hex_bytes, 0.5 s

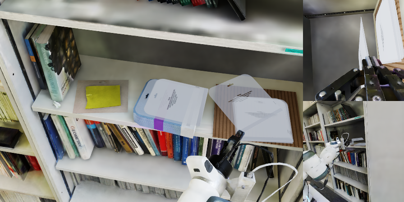R 253 838 636, 57 -4 82, -3 100 7, 1. Camera 1354, -1 73 68, 100 1 0

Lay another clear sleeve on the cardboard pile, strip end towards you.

8458D485C824AE57D4FF3
